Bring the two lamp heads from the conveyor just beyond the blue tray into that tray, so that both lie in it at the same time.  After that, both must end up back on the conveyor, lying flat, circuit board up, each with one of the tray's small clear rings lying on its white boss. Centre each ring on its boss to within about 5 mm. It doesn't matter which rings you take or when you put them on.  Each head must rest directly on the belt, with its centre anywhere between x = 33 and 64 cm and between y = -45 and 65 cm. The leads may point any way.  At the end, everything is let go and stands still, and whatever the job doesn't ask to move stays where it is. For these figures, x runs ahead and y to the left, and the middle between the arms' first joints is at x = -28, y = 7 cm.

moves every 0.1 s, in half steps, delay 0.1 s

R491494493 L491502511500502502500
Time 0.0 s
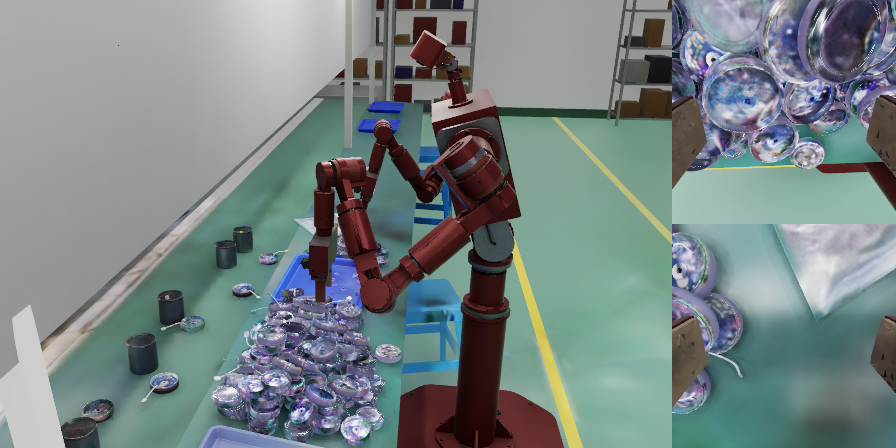C520 R524687797476597502515501599074e583672808 L493669595499600502515498599074e522652561

R483486492500498502500 L488506528502506502500
R460478477501494506500 L471510551503508508500e485482496
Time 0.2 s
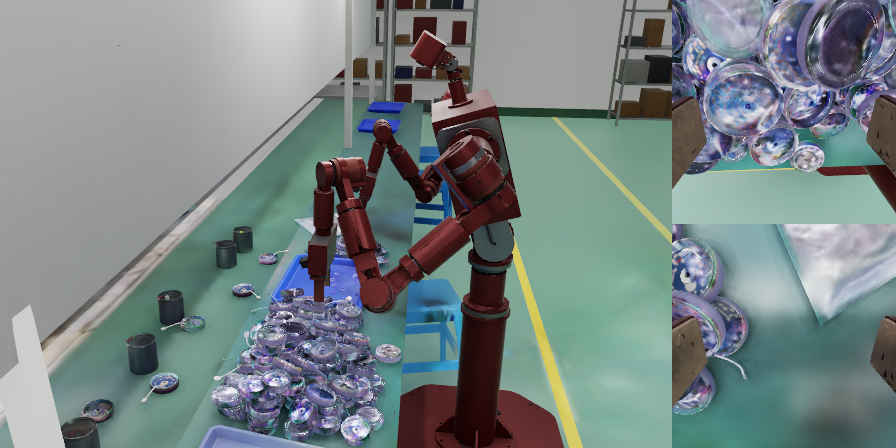C520 R522686796476597502514502599074e581672807 L492669595497600502516498599074e521652561

R442470464501492508500 L454512571504512512500e478478503
R420468449501490510500e429478484 L438514590506516513500
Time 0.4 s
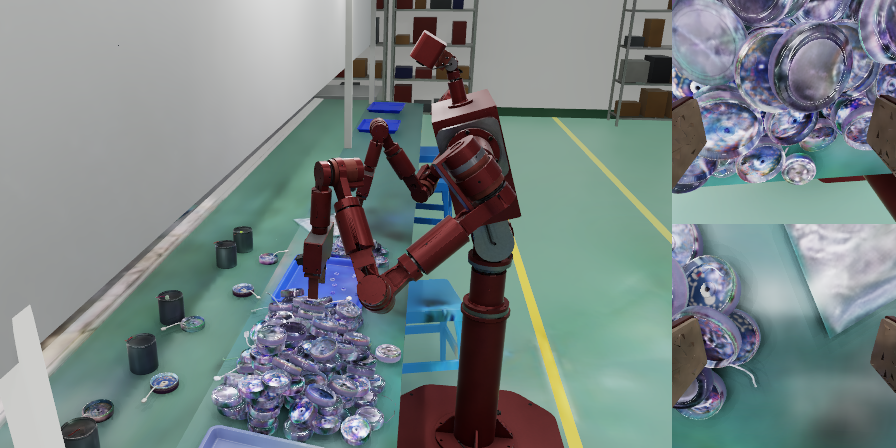C520 R519684793475597501512502599074e578671806 L489669600495600504518498598074e520651561

R403472439500486512500e426476476 L428518605506516517500
R396482436500484512500 L425520612507518519500
